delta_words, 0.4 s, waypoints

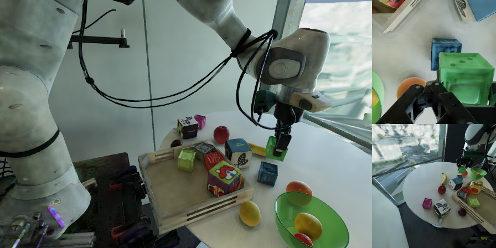R 306 351 492, 1 100 2, 36 -2 93, 49. Camera 480, 1 48 88, 100 -2 0

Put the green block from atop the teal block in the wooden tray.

R left 8 up 3 near 7 tipnear 1 ccw 1 tipleft 1 close 40
